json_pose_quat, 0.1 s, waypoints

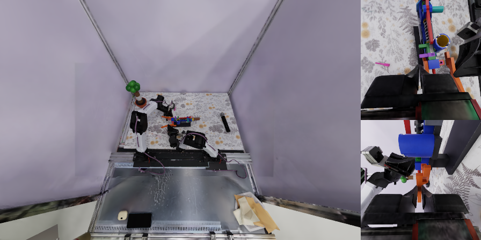R 268 101 92, 100 6 0, 0 -1 -100, 13. L 376 79 101, -8 -81 -58, -100 4 8, 0. Camera -175 -4 972, 50 0 -87, 1 -100 0
{"right": {"position": [0.268, 0.101, 0.092], "rotation": [0.512, -0.516, 0.485, -0.486], "gripper": 0.013}, "left": {"position": [0.376, 0.079, 0.101], "rotation": [0.352, 0.629, -0.630, 0.290], "gripper": 0.000}}

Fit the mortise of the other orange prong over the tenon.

{"right": {"position": [0.271, 0.101, 0.093], "rotation": [0.517, -0.518, 0.481, -0.484], "gripper": 0.000}, "left": {"position": [0.372, 0.079, 0.100], "rotation": [0.354, 0.629, -0.629, 0.289]}}
